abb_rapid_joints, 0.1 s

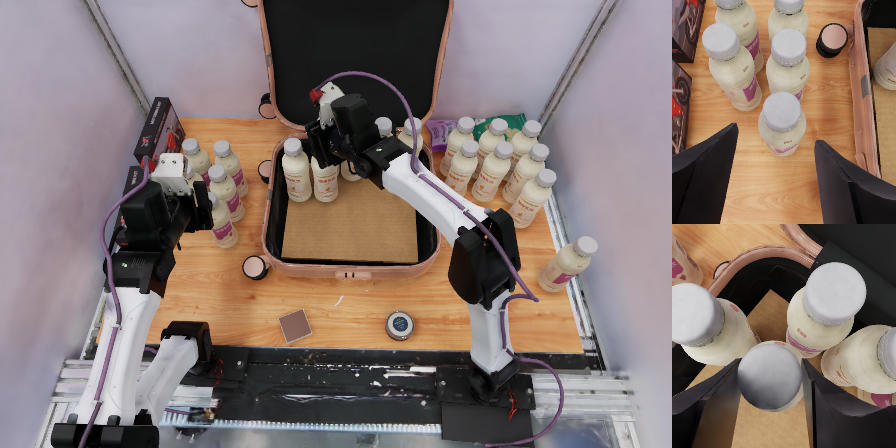R joints 41 116 108 -21 0 -1, 442 77 237, 66 58 -48, 66 -75 0, 41. L joints 3 38 44 -28 0 1, 264 322 247, 92 5 -39, 5 -100 -1, 57. Camera -189 -25 961, 51 6 -86, 10 -100 -2
T_ROB_R: MoveAbsJ [40.7,115.7,107.7,-20.5,-0.2,-0.5], vmax, fine, tool0;
T_ROB_R: g_MoveTo 40.5;
T_ROB_L: MoveAbsJ [3.0,38.1,44.2,-28.3,-0.2,0.7], vmax, fine, tool0;
T_ROB_L: g_MoveTo 56.6;

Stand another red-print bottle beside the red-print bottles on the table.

T_ROB_R: MoveAbsJ [40.7,114.9,110.1,-21.2,-0.2,-0.5], vmax, fine, tool0;
T_ROB_R: g_MoveTo 24.1;
T_ROB_L: g_MoveTo 56.5;
